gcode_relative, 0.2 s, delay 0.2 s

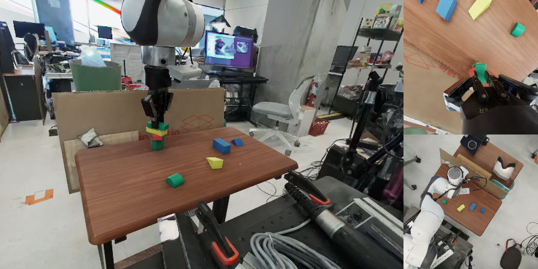R 685 110 87, 0 0 -100, -65 76 0, 27. Camera 114 315 319, 77 -50 -40, -50 -86 9

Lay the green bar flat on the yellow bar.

G91 G1 X0.3 Y0.1 Z1.6 A0.0 B0.0 C0.0 S58.4
